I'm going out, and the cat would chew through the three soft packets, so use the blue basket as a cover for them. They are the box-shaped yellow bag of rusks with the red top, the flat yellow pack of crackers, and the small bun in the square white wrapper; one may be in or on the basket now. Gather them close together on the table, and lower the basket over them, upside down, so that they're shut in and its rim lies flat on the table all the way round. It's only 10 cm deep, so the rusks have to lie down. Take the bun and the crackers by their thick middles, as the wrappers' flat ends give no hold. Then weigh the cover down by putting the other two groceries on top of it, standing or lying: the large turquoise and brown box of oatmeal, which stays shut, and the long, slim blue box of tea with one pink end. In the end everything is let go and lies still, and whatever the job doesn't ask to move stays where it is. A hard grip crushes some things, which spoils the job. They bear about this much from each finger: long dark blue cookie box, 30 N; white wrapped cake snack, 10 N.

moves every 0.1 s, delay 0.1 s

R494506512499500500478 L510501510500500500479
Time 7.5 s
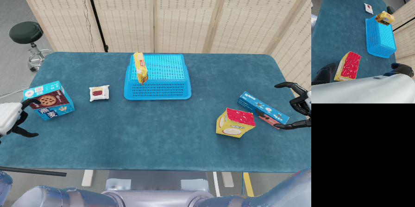C555 R588605324432560543501442582102e617548251 L392633328536584540494459591101e380556257

R487513523497500500478 L520502521500500500479
R483515528494500500493 L526502527499501497494
R483515528492500500500 L525503526497502496500
R483515529492500500500 L524503527496502497500
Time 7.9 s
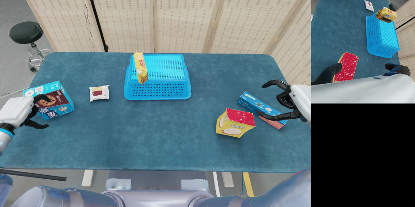C555 R582611334432563538501449586081e616549257 L401635337538584538494462592081e380557262

R489510518495500500500 L516502518497502498500
R488510518494499500500 L516501517497502497500
R485514524492500499500 L520503522495502497500
R482514528491499499500 L525502528495503496500
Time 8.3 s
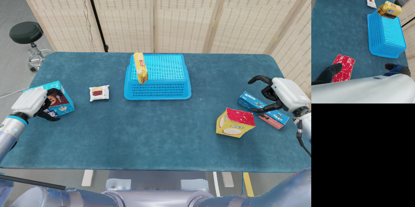C555 R577616343433567532500457590081e615548264 L409636346542585532495467594081e381556269

R488509518493499501500 L516501519497502497500
R488509518493500500500 L516501518496502497500
R485513524491500499500 L520503523494502495500
R480513528491498500500 L526501528494503495500
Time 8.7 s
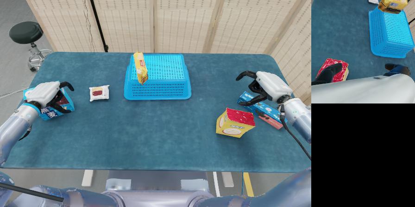C555 R573620351433570525500467594081e613546270 L415637353547585525496473596081e383554275

R488510519494499500500 L516501518496502497500
R488510519493499500500 L516501518496502496500
R485513525491499499500 L519504523494502495500
R481513529491498500500 L525502527494503494500
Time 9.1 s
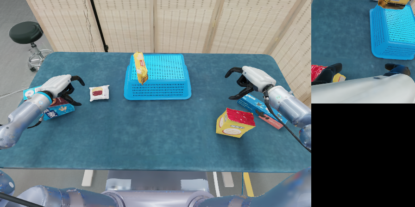C555 R567625361433573515498477597081e609545279 L423638362553583518497481598081e386553283

R487510518494499500500 L517501518496502497500
R488510518494499499500 L517502518495502497500
R485513524491498500500 L521504523493503494500
R481514528491497500500 L525503527494504494500
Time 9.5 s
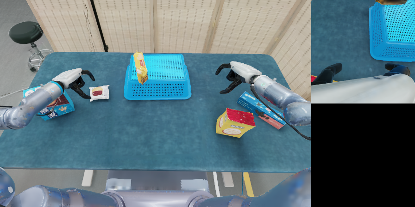C555 R561630372433574505496490599081e604545288 L432639372561579508500490600081e391553290

R487510518494498499500 L517503517496502497500
R487510518494498499500 L518503516495502496500
R486514525493498499500 L521505522494502494500
R483514527493497499500 L524504525494503495500
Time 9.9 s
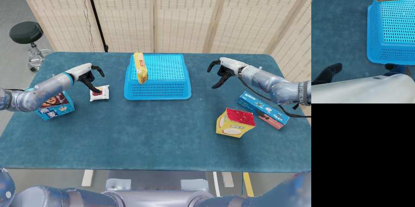C555 R557634380434575497494498600081e599547295 L439640379566575501501497600081e395554295

R487511517495498499500 L517504516495503497500
R491510514497498499500 L513503513497502498500
R491509515497499500500 L513503513497502498500
R493509513498499499500 L514502513498502498500
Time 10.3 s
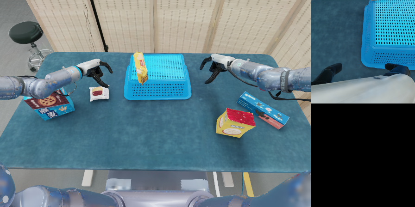C555 R552638388434575491492505600081e594554300 L446642386570571495504504600081e399559300

R493507510498498499500 L510503511499502500500
R496506508 L508503508498501499500
R498506506498500499500 L506501506
R498505505 L504501505
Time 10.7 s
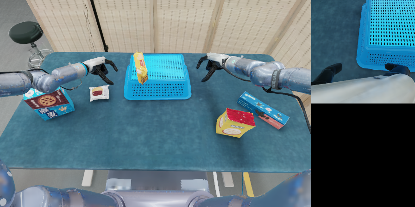C555 R549641393435575488490507599081e594563300 L450643390572569492505506600081e402562302

R497504505e499525496 L505501505499501499500
R497504505499499501500e498523497 L506501505
R498505504 L504503504500503502500
R495500504498502504500 L504501504
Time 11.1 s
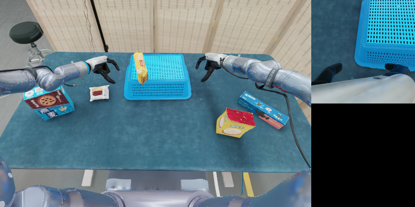C555 R549642395436576487489508599081e593571299 L452643392574567490505508600081e404562304

R497501502 L501501502
hold
hold
hold
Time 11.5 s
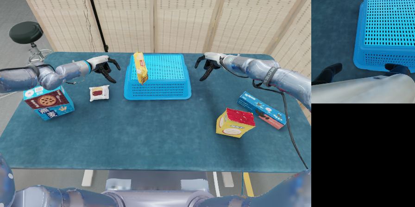C555 R548643396435575487490509599081e592573300 L452643393573568490507508599081e406563306

hold
R499510499 L501510500
R499521499 L502520500
R495530498 L506530498
R491533498 L509534498
R492522498 L508524498
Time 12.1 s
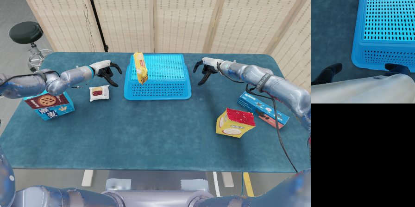C555 R547653396437576487489508599081e588581299 L454654393573568490507508599081e410570307

R487513498 L512514499
R484510500 L517509502
R483507498 L519505499
R487501498 L514500499
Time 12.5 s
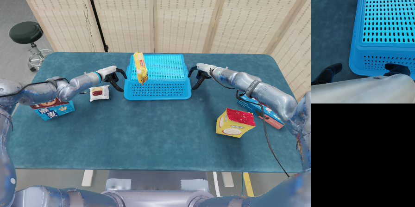C555 R541658395434574487491510599081e584583301 L459659392571569489508507599081e412576307

R489498498 L512497498499499498500
R485497496 L516496496
R481496487 L514496486499500497500
R485497486 L513496486499500495500
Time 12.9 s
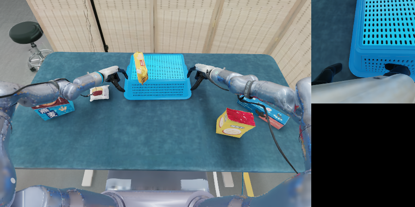C555 R540658394436576487491509599081e583576304 L459658392569571490506507600081e411576306

R488497481 L515495482499500494500
R488497470499500502500 L515496472500503497500
R484497463 L512496466499502496500
R485498475 L512497476499502496500
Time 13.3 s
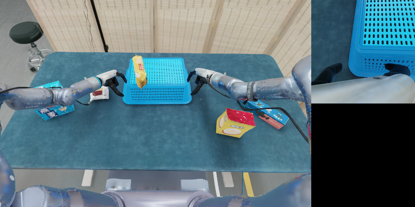C555 R540657383437577488492509599081e582563308 L459658382571570490506507600081e406572303

R486498480500500503500 L513497480499502497500
R485497476 L513496477500503498500
R492500482 L507499483499502497500
R498500494 L502500493499502497500
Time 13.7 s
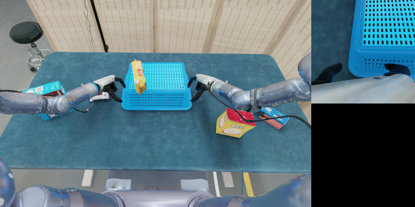C555 R539657377436576489494509599081e584560307 L458658376571569490507508599081e402570301

R507495499 L494495498
R516490500 L485490500
R518477501 L482477501
R514466500 L485467500
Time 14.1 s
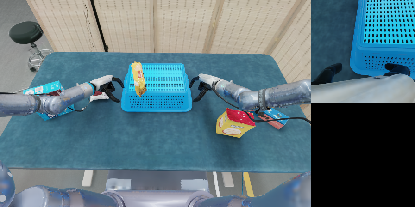C555 R544653376435575487492510599081e588556304 L454653375573568487509509599081e399567298

R505459502e501461495 L495460501
R501459501e497461495 L500460500
R500477500 L501476500
R501493500 L499493500
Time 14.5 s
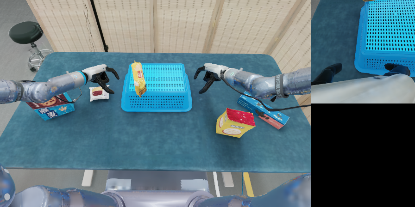C555 R545638377435575488492508599081e589545302 L453639376573568488509507599081e396556297

R501501498 L501501498
hold
hold
hold
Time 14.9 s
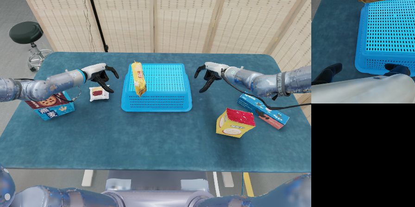C555 R545639376435575488492509599081e589543302 L453639375573568488509508599081e396554297

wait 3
R503497494500501495521 L505491499501503503500
R506494488500502490521 L509481498502507507500
R507490487500504486510 L513474500504511509500
R510490486500505483500 L513475500504513511500
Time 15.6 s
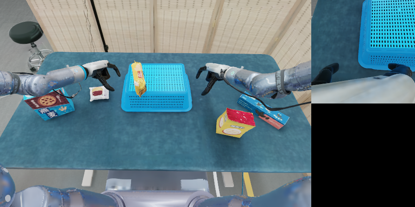C555 R547637372446583488495511599093e580535303 L456633375565574484517506598081e398548298

R510489487500504482500 L513478500504514512500
R511490487500504481500 L512480502504515512500
R510491487501505481500 L511483503504516512500
R509493485501504482500 L508485505505515512500
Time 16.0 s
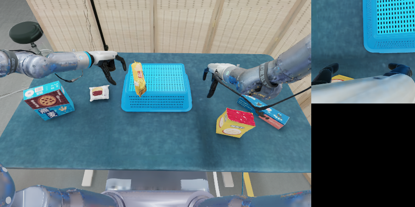C555 R551634367467594491503511599093e564525304 L461625375549584477535505593081e399543299

R511493484500504481500 L506488504504515511500
R512493484500504481500 L508489504503515509500e499525503
R512494482501503481500 L509490504502513508500
R514495480501503481500 L511491503502514509500
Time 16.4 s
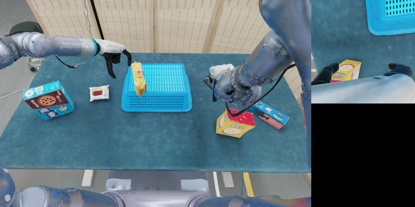C555 R556631359496600492512508599093e541523302 L464620378526593474557507582081e398552299

R517496479501503480500 L513492504504515509500
R518496478501503480500 L513494504503515508500
R520496475502503481500 L512496504503515509500
R522496473502503481500 L513496504503515508500
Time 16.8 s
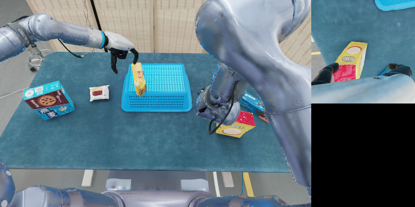C555 R563629351521598493517504598093e526527300 L468617379508597477572511569081e403554304

R514498483501502488500 L509498502502509505500
R515501484501501491500 L508499502501507504500
R519502480502501489500 L507501503502509505500
R520504478501502489500 L509500502502508504500
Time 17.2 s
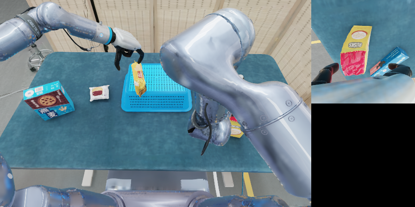C555 R570629342538592494520498598093e516535298 L472617381495598481580515557081e409555308

R512502487501501492500 L506500501501505503500
R506500494500500496500 L507501503503509505500
L510502505504514508500
L510501502501509505500
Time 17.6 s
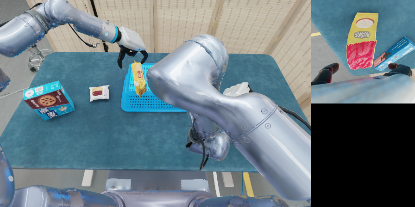C555 R574630337545589494522496598093e512543297 L474617383485598487586520547081e414555311

L509501501501507504500
L506502503503509505500
L508502503502509505500
L506502502501505503500
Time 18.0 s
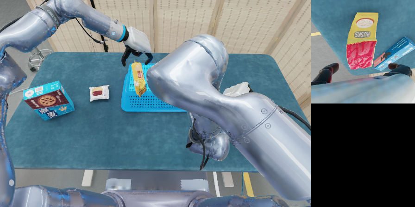C555 R574630337546589494521496598093e512543297 L478617384475597494590526534081e421555314

L506503500501505503500
L504504502502507504500
L504504502502508504500
L505504501502508504500
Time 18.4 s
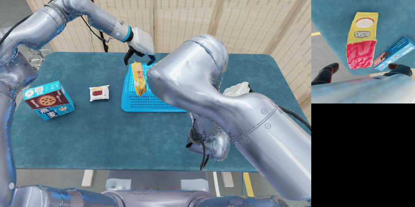C555 R574630338546589494521496598093e512543297 L479618385470595500592529527081e425555315

L504503500501504502500
L502502499
hold
hold
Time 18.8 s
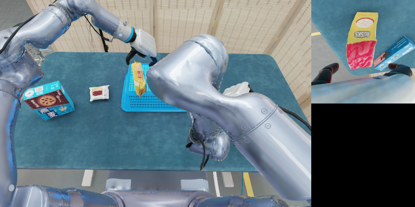C555 R574630338546589494521496598093e512543297 L481619385468595503592531523081e428556316

L498501500
L498501500
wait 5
R501506500
R501512499
R503519498
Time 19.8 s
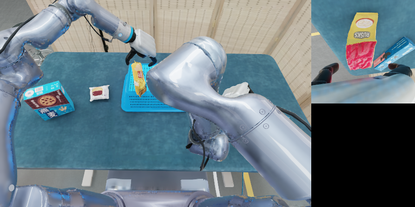C555 R574631338546589494521495598093e512545298 L481619385468595503592531523081e427556316

R503521499
R504522499
R504520499
R503517499
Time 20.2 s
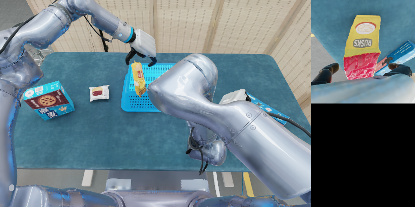C555 R576640337546589494521495598093e512553300 L481619385468595503592531523081e427556316

R502513500
R501507500500500500460
R501502499500500500460e505502504
R500500500500500500460e504500504
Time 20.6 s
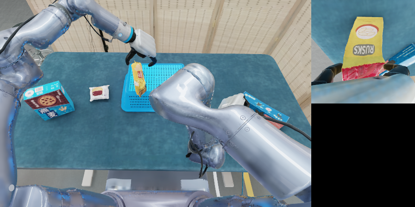C555 R576644337546589494521496598067e513558300 L481619385468595503592531523081e427556316

R500501500500500501460
R500500500500500500460
R500500500500500500460
R500500500500500500460
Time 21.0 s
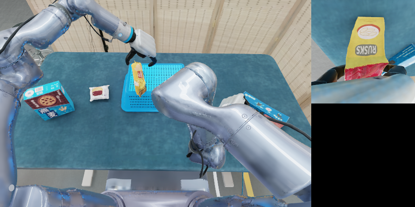C555 R576644337546589494521496598048e514558301 L481619385468595503592531523081e427556316

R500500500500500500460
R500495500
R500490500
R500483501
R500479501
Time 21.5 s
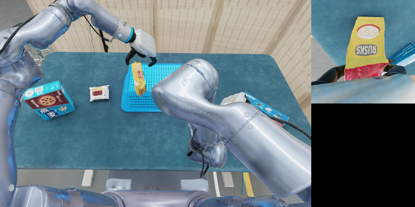C555 R576641337546589494521496598049e514555301 L481619385468595503592531523081e427556316

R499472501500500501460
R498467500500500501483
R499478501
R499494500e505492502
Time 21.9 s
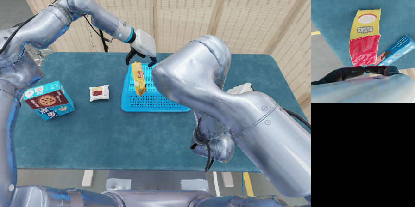C555 R576630337546589495521495598000e514544300 L481619385468595503592531523081e427556316

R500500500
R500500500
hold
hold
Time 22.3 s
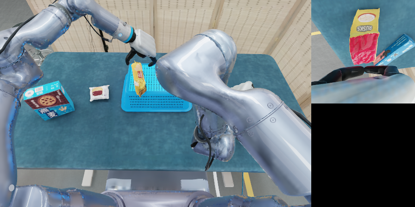C555 R576629337546589495521495598000e515542300 L481619385468595503592531523081e427556316

R500500500500500500540
R500500500500500500540
R500500500500500500540
R500500500500500500540
R500500500500500500540
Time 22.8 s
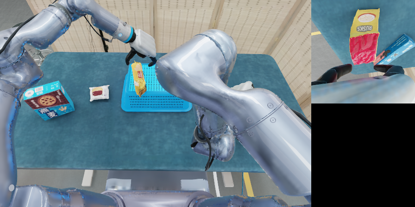C555 R576629337546589495521495598058e515542300 L481619385468595503592531523081e427556316

R500500500500500500538
R500500500500500500524
R500500500500500500511
R500500500500500500505
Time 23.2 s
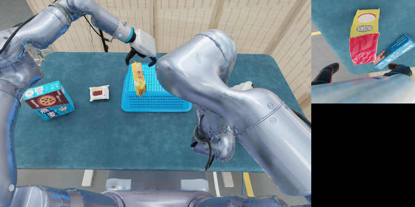C555 R576629337546589495521495598092e515542300 L481619385468595503592531523081e427556316

hold
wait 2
R498507503500498500500
R496513506500496500500
R497519506500497500500
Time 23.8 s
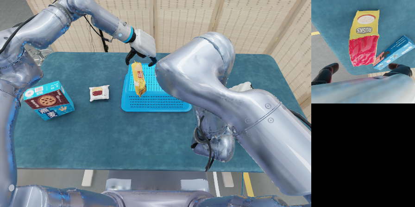C555 R575632338546589496518495598093e515546301 L481619385468595503592531523081e427556316

R500523504500498500500
R502525501
R504525500
R504520500
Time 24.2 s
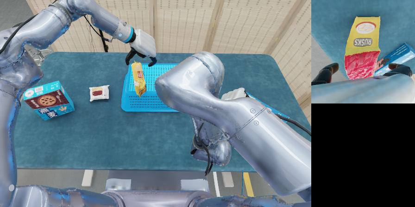C555 R576640339545589497517495598093e515554302 L481619385468595503592531523081e427556316

R503515500
R501507501500500500460e506507504
R501502501500500500460e506501504
R500499501501500500460
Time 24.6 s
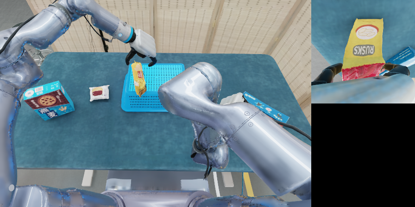C555 R577646339546589496517496599068e517560303 L481619385468595503592531523081e427556316

R499499501500500500460
R500499501500500500460
R500499501501500500460
R500499501501500500460
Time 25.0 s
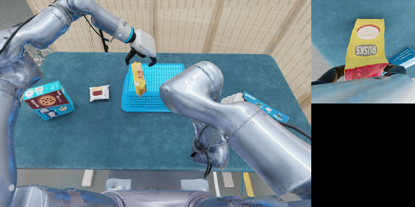C555 R576646339545589496517496599048e517559304 L481619385468595503592531523081e427556316

R501499501500500500460
R501495501
R500491500
R500484500
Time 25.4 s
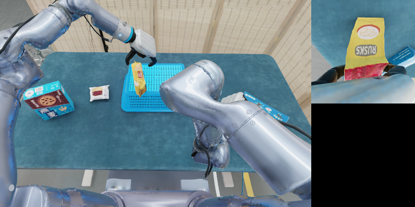C555 R577644339545589496517496598048e517558304 L481619385468595503592531523081e427556316

R499480500
R499471501
R499464501
R499477501
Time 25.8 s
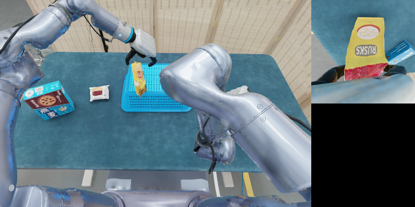C555 R577634339546589496517496598048e517549303 L481619385468595503592531523081e427556316

R499493501
Re504500503
hold
hold
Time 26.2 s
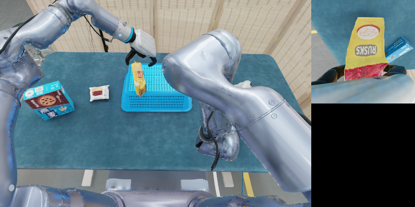C555 R577630339545589496517496598048e518543302 L481619385468595503592531523081e427556316

hold
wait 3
R489500502498504502490
R478500505496507505490
R466502509496509509490
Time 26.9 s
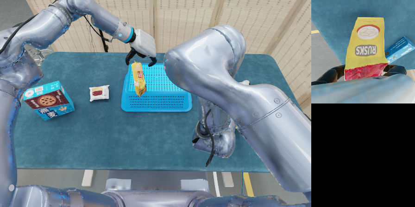C555 R574630340545589492520499598048e519540302 L481619385468595503592531523081e427556316

R465504507494511510490
R472505506496509509490
R472504505496510509490
R468505504494511510490
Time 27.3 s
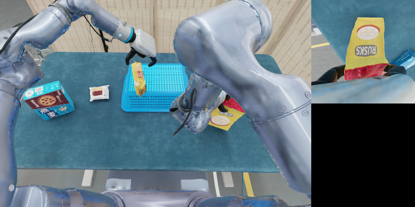C555 R562631343533592480532509594048e522531299 L481619385468595503592531523081e427556316

R474504504497508509490e513495505
R477504501496509509490e515498508
R473503502493511511490
R466504503493512514490
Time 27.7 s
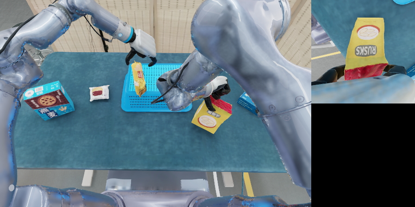C555 R550633344516593467543523587048e527529302 L481619385468595503592531523081e427556316

R468504500493513514490
R470504498493513514490
R472503497493512514490
R475502494492511513490
